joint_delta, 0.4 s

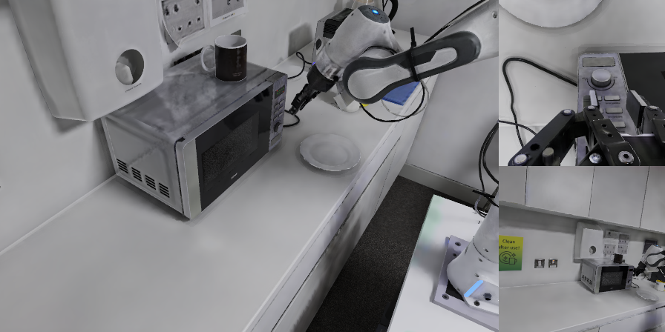R joints -2 -11 -3 -135 -1 153 2, 589 -50 179, 46 -5 -89, 10 99 0, 36. Camera 230 820 745, 39 -66 -65, -85 -52 2

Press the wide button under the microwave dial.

R502568496435508669493501
